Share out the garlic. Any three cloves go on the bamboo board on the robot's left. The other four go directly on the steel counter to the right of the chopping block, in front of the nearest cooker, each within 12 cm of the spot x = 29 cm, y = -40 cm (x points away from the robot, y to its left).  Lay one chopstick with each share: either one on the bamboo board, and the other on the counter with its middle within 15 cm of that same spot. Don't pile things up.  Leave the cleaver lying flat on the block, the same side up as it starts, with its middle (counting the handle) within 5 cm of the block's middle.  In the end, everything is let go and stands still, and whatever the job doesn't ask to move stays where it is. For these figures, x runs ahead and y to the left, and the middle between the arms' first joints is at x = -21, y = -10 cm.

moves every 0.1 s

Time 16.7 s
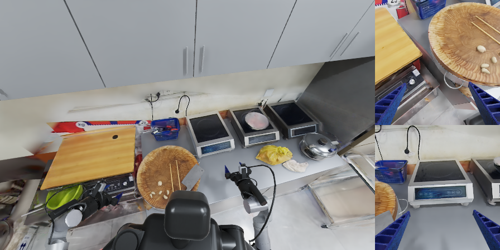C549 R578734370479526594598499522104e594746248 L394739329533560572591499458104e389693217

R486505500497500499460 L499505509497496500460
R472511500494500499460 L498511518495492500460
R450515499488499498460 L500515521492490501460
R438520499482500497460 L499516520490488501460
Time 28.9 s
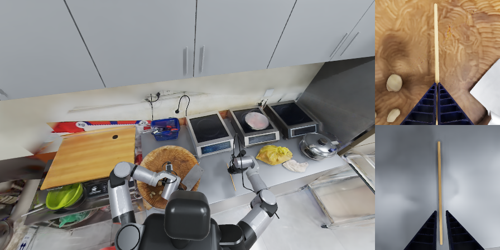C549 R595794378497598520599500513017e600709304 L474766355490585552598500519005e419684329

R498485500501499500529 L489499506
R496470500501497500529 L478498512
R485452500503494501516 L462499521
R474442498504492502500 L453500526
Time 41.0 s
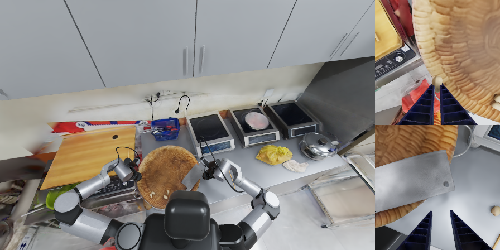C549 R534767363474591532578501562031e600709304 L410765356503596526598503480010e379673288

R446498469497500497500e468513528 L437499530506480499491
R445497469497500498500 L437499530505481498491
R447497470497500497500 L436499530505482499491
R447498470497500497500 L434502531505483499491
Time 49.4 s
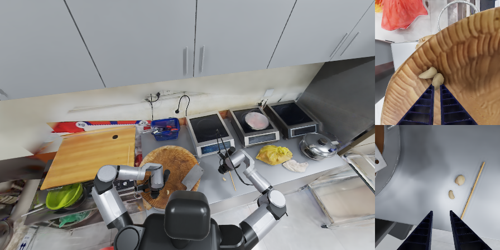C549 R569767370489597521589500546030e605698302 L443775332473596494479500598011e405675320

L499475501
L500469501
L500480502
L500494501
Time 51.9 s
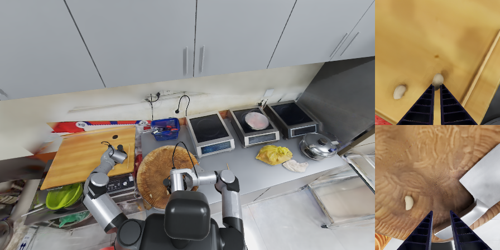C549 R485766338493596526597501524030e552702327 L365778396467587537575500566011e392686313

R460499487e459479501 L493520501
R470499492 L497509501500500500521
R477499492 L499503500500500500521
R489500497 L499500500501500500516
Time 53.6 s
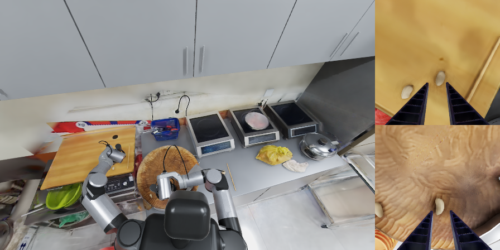C549 R469772335494596527598501520030e536698326 L363773395466587537574500567031e391684311

R498519503e496502499 L508462498
R500512503 L510473496
R499506501500500500470 L508487497
R499504500500500500470 L504495500
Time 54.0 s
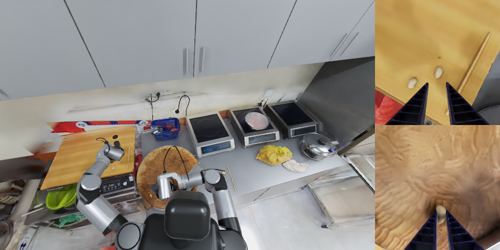C549 R469776336495596527598500519013e535698326 L365764394467586538574500567031e389679308

R499502499500500500484 L502499501
R499502499500500500491
R499494499500500500491
R500486499500500500491e499486501
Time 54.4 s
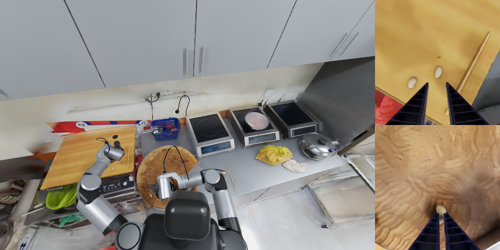C549 R469775336495596526598500518009e535698326 L366763394467586538574500567031e389679308

R500474500e500479501
R500467502
R499479501
R499493500
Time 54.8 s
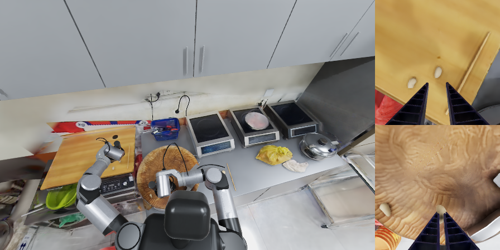C549 R468766336494596527598501518009e535691326 L366763394467586538575500567031e389679308

hold
hold
R513500506 L505500495
R525499512 L510500490499500500500
R542500520 L517502483497500499500
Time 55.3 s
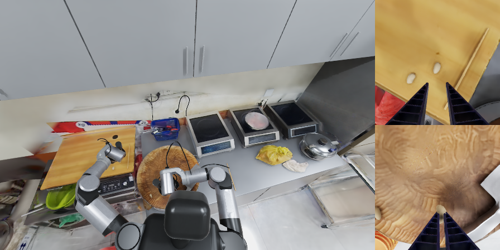C549 R476766340495596527598500519009e543691327 L369763392467587537574500567031e388677306

R551500524501499500491 L521502479496501498500
R557501528 L526502475496502497500
R557501527 L529502472495501496500
R558500528 L532502471494502496500
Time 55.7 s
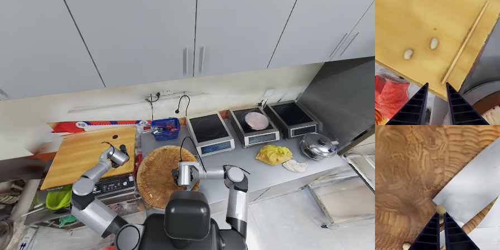C549 R499766352495596528598500520009e565691326 L380764381472591531575500566031e386675302

R557500528500500501491e550507486 L532501471494502495500
R557500528e546509483 L532501471494502495500
R558500528501500500491 L531501472494501495500
R557499529 L532501472493502495500
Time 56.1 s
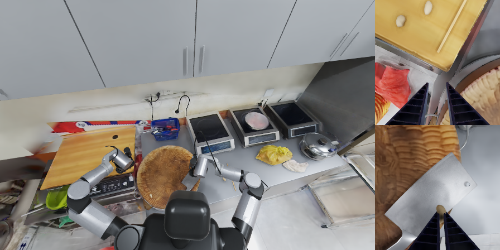C549 R523765365494596529598500521009e583692320 L393764370479595523576501565031e384673299

R558499529 L532501472493502494500
R558502530 L532501472494502494500
R558504530501501501491 L530501471494502495500
R556515528e517514487 L531501471493502495500
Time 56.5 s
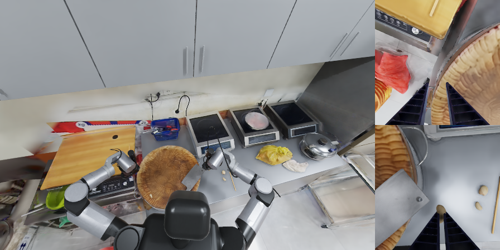C549 R546767378493595530597500522009e593693313 L407765358488598514578501563031e384672297

R555525527e511520491 L531501472493501495500
R544541521 L531501472494501495500
R535551517 L532501471494502495500
R522560509500500500491 L531501471495502496500
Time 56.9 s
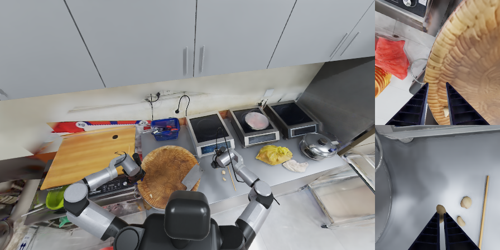C549 R562783387493595531598500522009e594702312 L420765346495600506579500562031e384671297

R516561505 L531501472496502497500
R508554501 L531501471496502497500
R505546500 L531501472496501497500
R503532500 L526501476
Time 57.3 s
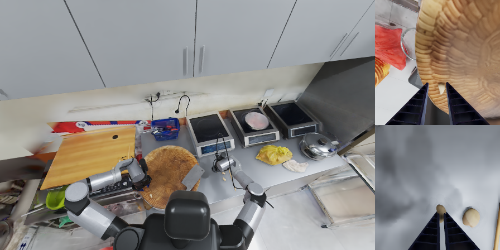C549 R565804388493595531598501522009e590712312 L433765335499600500579500561031e385670299

R502523499 L523501480
R502510501500500500522e495511499 L517501485
R500504499499500500522e498507499 L513500488
R500500500500500500516 L507500494
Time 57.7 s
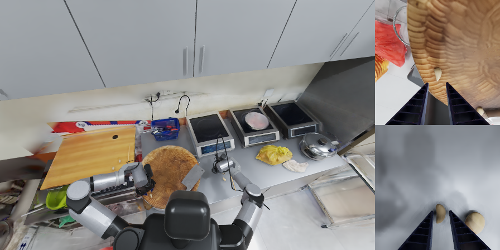C549 R566808388493595530598501522029e589716312 L439766330500600500579501561031e387670300

L503500498
hold
hold
hold
R500489500 L500509500501502500500
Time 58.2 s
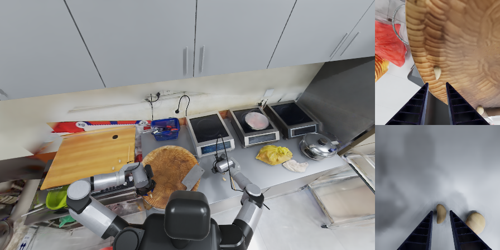C549 R566808388493595530598500522029e588716312 L439766329500600500580501560031e387670301

R500478499 L501518499501503500500
R499459501 L500524495499503500500
R497448501 L499524496
R494440503 L498519497
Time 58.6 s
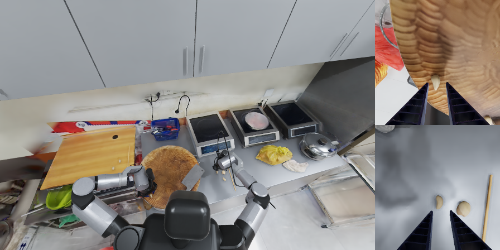C549 R566794387493595530598500522029e593708311 L440774330500600501582499557031e388672303

R491440501 L499513497
R484446500 L499507498499500500469
R478452498e497486505 L499504498499500500469
R474469497e494494506 L499502499499499500483
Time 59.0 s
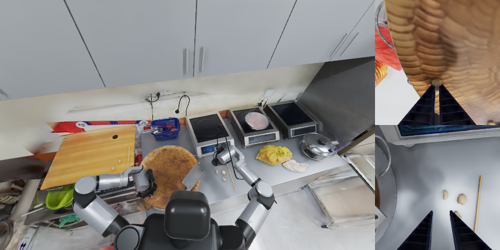C549 R560770386493595530598500521029e594699312 L440777329500600501582499557008e388673305

R474482499 L499502499500500501493
R484494498 L499494499500500501493
R494498499 L499487499500500500493
L499475500
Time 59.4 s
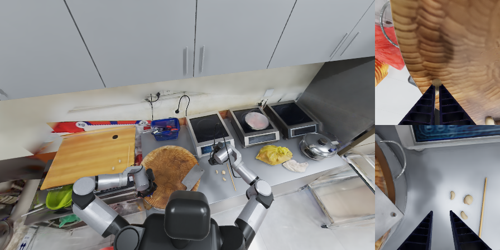C549 R555767386493595531598500522029e593698313 L440774329500600500582500557008e388672304

L499469500
L501480502
L501494501
hold
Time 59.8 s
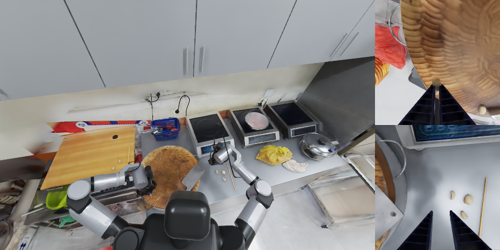C549 R555767386493595531598500522029e593699313 L440766329500600501582499557008e387670300

hold
R495499496500501500516 L489500508
R491499492500503500516 L478500516501501501493
R486499487501504500509 L463500529503500503493
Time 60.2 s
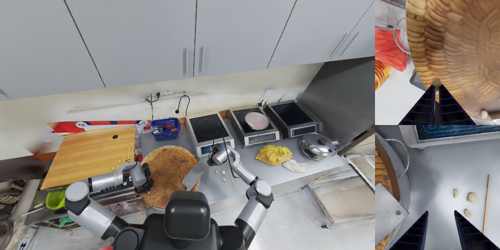C549 R553767384493595531598501520044e593699313 L436766332500600502583499556008e386670299

R484498484501506499500 L454500536504501503493
R479499479501508499500 L448500540506501503493
R474498476502510499500 L447500540506501504493
R471498474503511499500 L447500540507501505493
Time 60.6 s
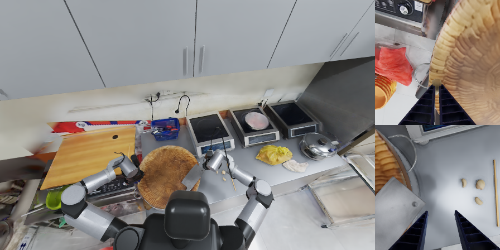C549 R545767376499594533600499505045e593698313 L416766348495599510586499552008e383671295

R471498474503512499500 L447499541507502505493
R471498474503513500500 L447500539507502504493
R471498475503513499500 L446500540507501504493
R472498475503514499500 L446504539506501504493
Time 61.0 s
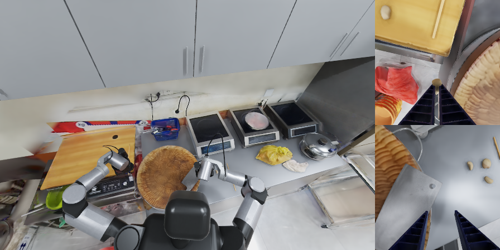C549 R532766364509592537598498480045e585700318 L392765367489597522588499547008e383673296

R472498475503514499500 L447507540506501504493
R472498475503514499500 L449516536504500503493
R472499475503514499500e467490516 L452524533503500502493
R472499475503513499500e465486515 L464531522
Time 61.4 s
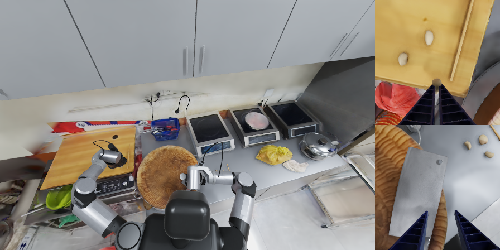C549 R522766354517591538592499460045e574700323 L376771381487595528590499544008e385678303

R473499476503512498500 L475534513
R473501474502511499500 L488529505
R473502474502511499500 L493520501
R475503476502509499500e462488506 L497510500500499500524
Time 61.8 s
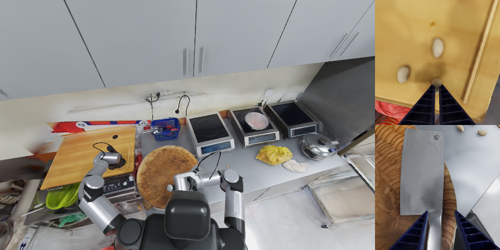C549 R510766342526589537582500443045e556699327 L369782384486595528589500545011e388685309

R476503478502507499500e464485503 L498504500500500500524
R480504483501504499500 L499493500500500500517
R482506485 L500485500
R488506488 L499468500
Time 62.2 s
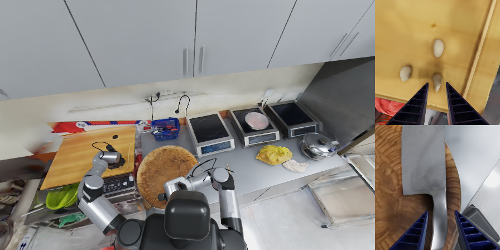C549 R502768335528588537579501439045e545697328 L369780384486595528589500545031e388685308

R491505491e486483499 L499457500
R496503496e492481500 L500471502
L501492502
L500501498
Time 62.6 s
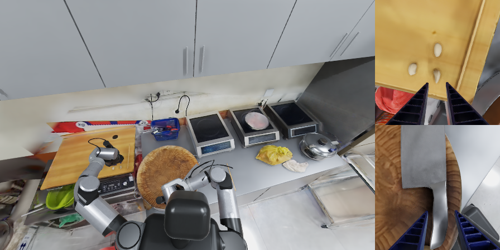C549 R500769333529588537579500439045e542693327 L369769385486595528589499545031e387680306

L499501499
L499501499
L498501499
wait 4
R501504501
R502507502500499500500
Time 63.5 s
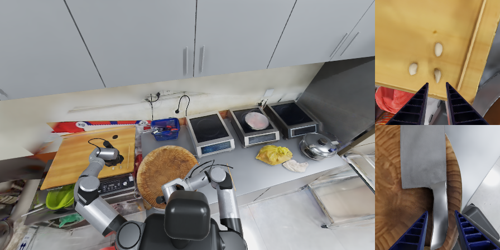C549 R500770333529588537579500439045e542692327 L369769384486595528589500545031e387680306

R502509503e501489500
R502506501e498482499
R503505504
R503507504
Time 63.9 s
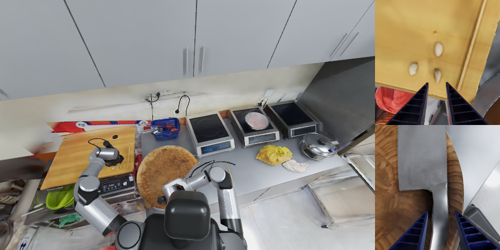C549 R501773334528588537579500439045e542689327 L369769384486595528589500545031e387680306

R503509504e500491499
R503509503e499489499
R504507505
R503508504
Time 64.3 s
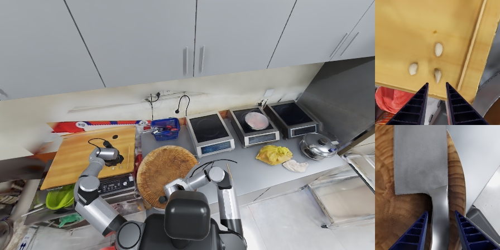C549 R502776335528588537579500439045e541687327 L369769384486595528589500545031e387680306

R502506503
R501504501
R500502501500499500460e499494499
R500501500500499500460e499494499
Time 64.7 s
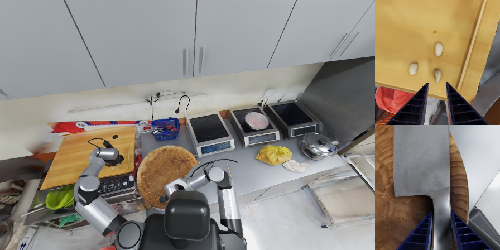C549 R502777336528588538580501440029e542686327 L369769384486595528589500545031e387680306

R502500499500500500469
R502500499500500500473
R501500500500500500473
R500500500500500500473
R500496500
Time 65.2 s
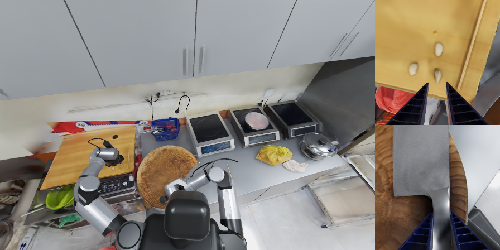C549 R502777336528588537580501439028e542686327 L369769384486595528589500545031e387680306

R500492500
R500493501
R499492501
R499490501
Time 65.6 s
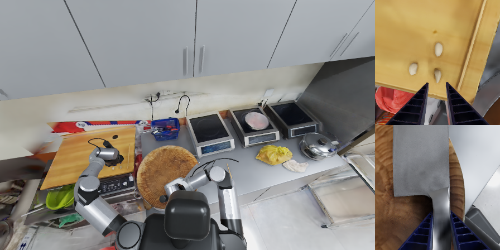C549 R503775335528589537579500439028e542684327 L369769384486595528589500545031e387680306

R499488501e499487498
R500488501e500487498
R499490502
R499494502
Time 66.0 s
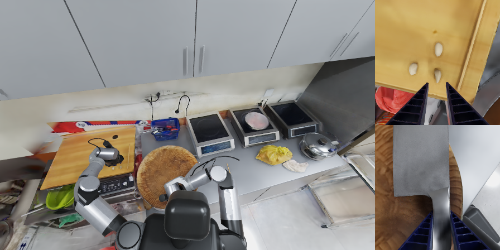C549 R503771336528589537579500439028e542681326 L369769384486595528589500545031e387680306

R499497501
R500498501
R500498501
R499498501
R499498501
hold
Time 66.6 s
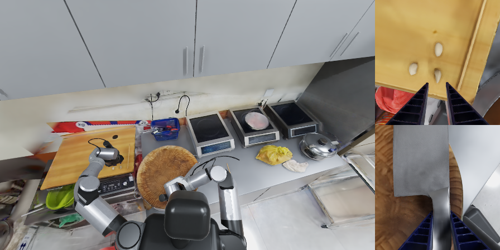C549 R503771336528589537580500439028e542681326 L369769384486595528589500545031e387680306

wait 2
R493499506500496500490
R487499511500492499490
R480499515501487500490
R478499517501483500490
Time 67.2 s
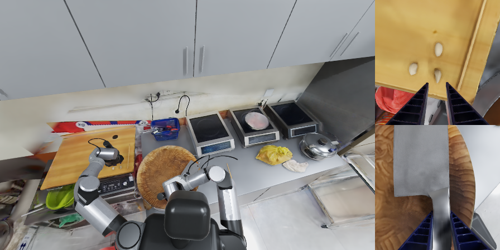C549 R497770340523588541588500452028e541681326 L369769384486595528589500545031e387680306

R479499517500482500490
R481499515500482500490
R481499515501482500490e501508502
R482499515501483499490e502509502
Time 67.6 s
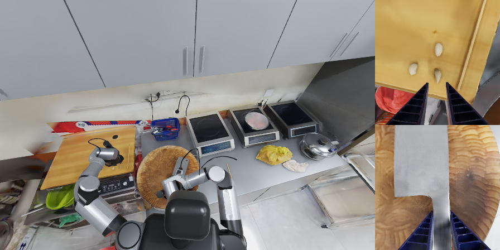C549 R489769347512588547598498478028e540681326 L369769384486595528589500545031e387680306

R481501515500483500490
R478501516500482500490
R481507515501486500490
R482514515501488500490
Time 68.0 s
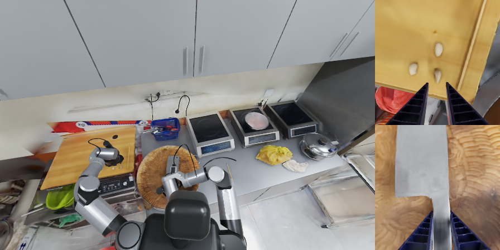C549 R481771353501587549600498502028e540683326 L369769384486595528589500545031e387680306

R488517508500493500490
R494514504
R498509500499500500519
R498505499499500500519
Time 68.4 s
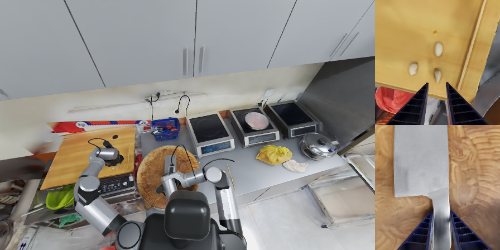C549 R479775355500587549600498505037e538686327 L369769384486595528589500545031e387680306

R499503499499500500515
R499503497
R499502498
R499502498
R499502498
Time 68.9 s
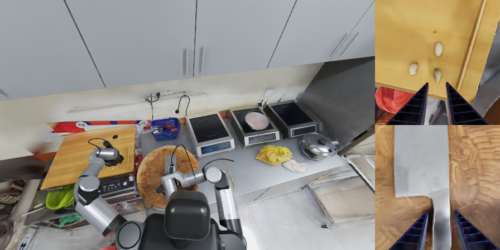C549 R478775355500587549600498505045e538686326 L369769384486595528589500545031e387680306

R499501499
hold
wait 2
R500494500
R500487500
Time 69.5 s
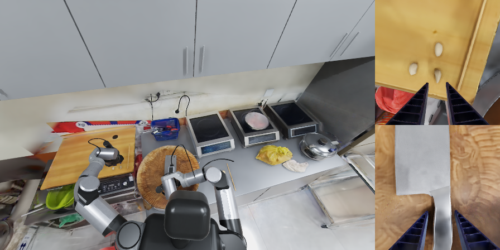C549 R478774354500588548600498505045e538686326 L369769384486595528589500545031e387680306

R501477502
R501472501
R502482484498493500486
R504494466495485499486
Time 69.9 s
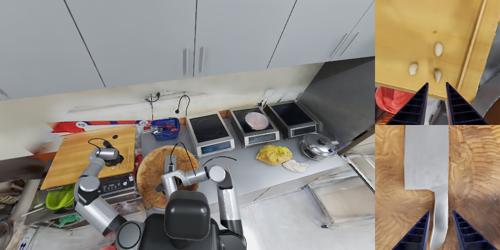C549 R479766350497589546599497512036e541681326 L369769384486595528589500545031e387680306

R506500454491477498492e523503503
R506499451489473498500e525507503
R507499450488474498500
R506499450489475498500
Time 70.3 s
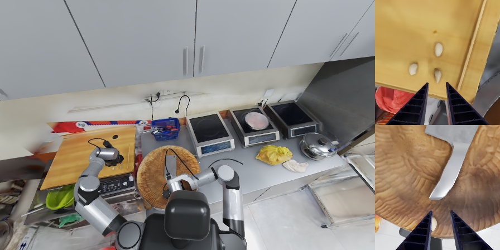C549 R482767329486595528587499549032e550682327 L369769384486595528589500545031e387680306

R505499460494485499500
R505499470498495499500
R503499485
R501499495e500505501
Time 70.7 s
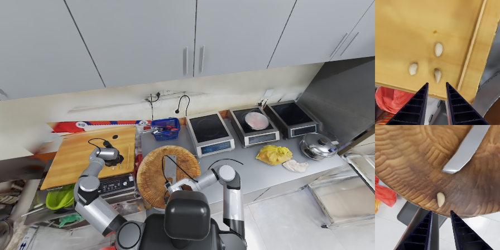C549 R483766319485596522583500556032e550682327 L369769384486595528589500545031e387680306

Re502505501
hold
hold
hold
R499509503500499500500
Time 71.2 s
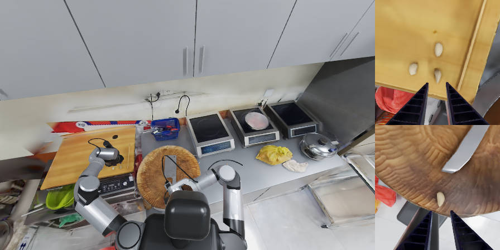C549 R483767319485596523582500557032e550684327 L369769384486595528589500545031e387680306

R497518505500497500500
R498523504
R498523505
R498519504
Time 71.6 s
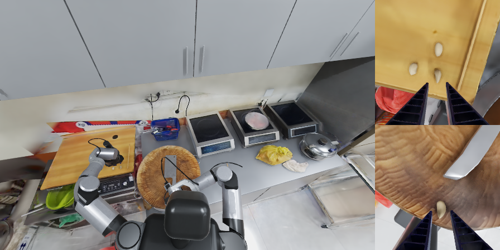C549 R482775321484596522581500559032e549688328 L369769384486595528589500545031e387680306

R499514503
R499507502500499500468
R500503501500499500468
R500501500500500500483
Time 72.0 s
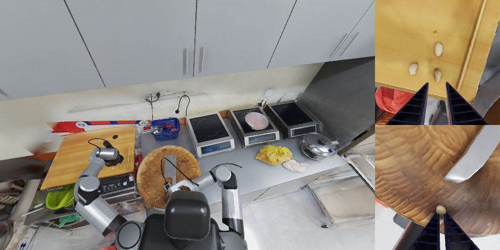C549 R481778321484596522581500559009e549690328 L369769384486595528589500545031e387680306

R500501500500500500492
R500494500500500500492
R500486500500500500492
R500474501e505491499
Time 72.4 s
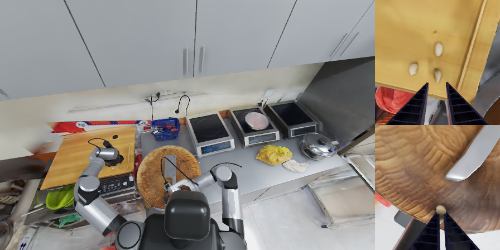C549 R481774321484596522581500559009e549688328 L369769384486595528589500545031e387680306

R500467502e506489499
R499479502
R500493502
hold
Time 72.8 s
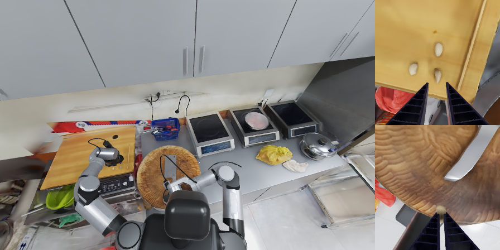C549 R481767322484596522581500559009e551686328 L369769384486595528589500545031e387680306

hold
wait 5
R512499507
R524499514500501500492
R539499522
